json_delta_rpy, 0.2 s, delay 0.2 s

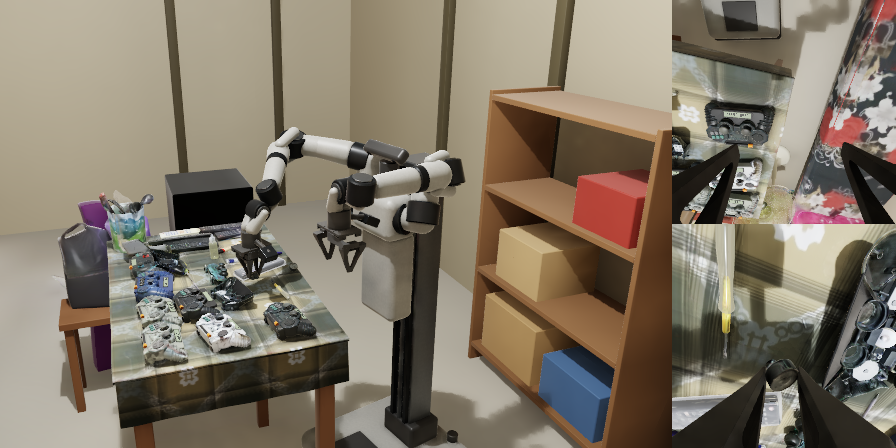R 448 -95 53, -2 0 -100, 99 10 -2, 27. L 390 271 211, 0 0 -100, -1 100 0, 89. Base. Camera 1161 1434 816, -51 -79 -34, -84 55 0

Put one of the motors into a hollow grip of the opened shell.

{"right": {"position": {"x": 14.8, "y": -3.3, "z": 0.1}, "rotation": {"roll": 0.1, "pitch": 0.4, "yaw": 0.9}, "grip": 0.24}}
